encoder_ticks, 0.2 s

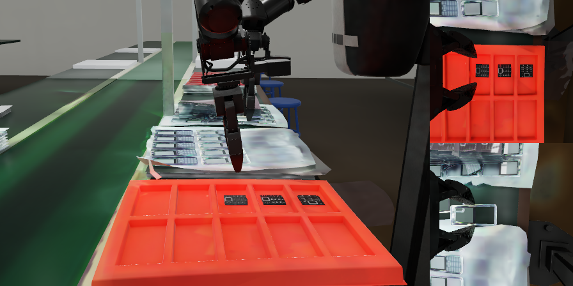R joints -66 -77 92 -115 49 -45 53, 288 -322 63, 3 0 -100, -7 100 0, 53. L joints -120 37 -157 -101 -12 -31 -34, 351 248 97, -15 -1 -99, -6 100 -1, 61. Camera 393 1088 397, 0 -96 -29, -100 -1 1
1295,1172,3090,741,2607,1531,2655,53,678,2467,264,899,1911,1690,1667,61

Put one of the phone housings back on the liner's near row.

1294,1268,3129,676,2558,1661,2754,40,678,2467,264,899,1911,1690,1667,62
